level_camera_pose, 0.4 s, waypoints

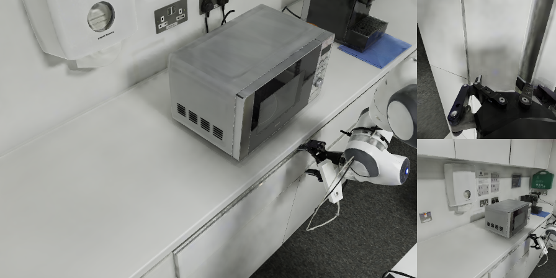R 318 957 855, -59 54 60, -39 -84 38, 88. Camera 848, 0 71 70, 100 0 0
R580739464441554560461416538088

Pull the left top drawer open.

R598740444453574548449433554088
